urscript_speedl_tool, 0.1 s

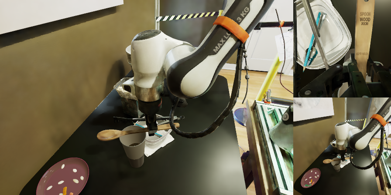R -4 435 383, 0 100 0, 14 0 -99, 19. Camera 604, -3 59 81, 100 5 0

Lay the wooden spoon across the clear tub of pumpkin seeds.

speedl(in_tool([0.002, -0.001, -0.091, 0.00, 0.00, 0.00]), a=5)
rq_move(255)
